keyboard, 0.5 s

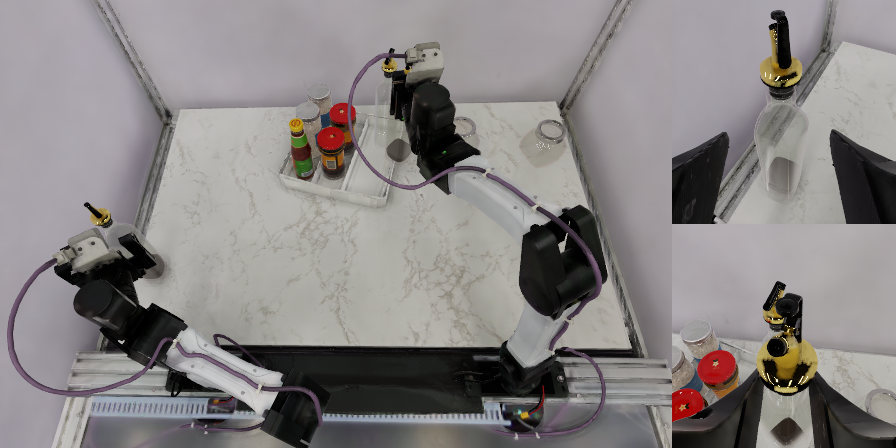R 109 637 685, -9 2 100, 100 -1 9, 29. L -458 706 370, -46 0 89, 89 0 46, 75. Camera 949, -5 87 50, 100 5 0

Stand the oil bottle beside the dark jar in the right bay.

R> a47 f11 w29 q1 x29
